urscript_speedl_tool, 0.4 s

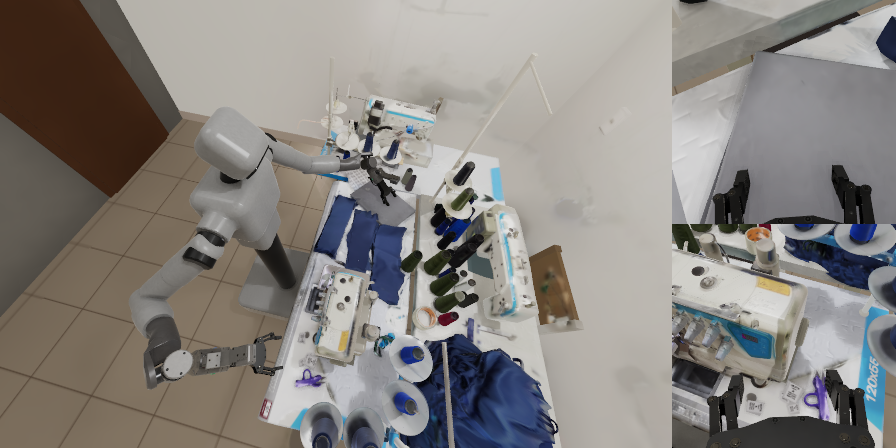R -169 795 33, 81 57 13, 16 -1 -99, 72. L 324 1096 824, 58 69 -43, -60 0 -80, 72. Camera 1129, 0 86 52, 100 0 0

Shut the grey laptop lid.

speedl(in_tool([0.000, 0.000, 0.000, 0.00, 0.00, 0.00]), a=5) # right
rq_move(0) # right
speedl(in_tool([-0.003, -0.002, 0.008, 0.00, 0.01, 0.00]), a=5) # left
rq_move(0) # left
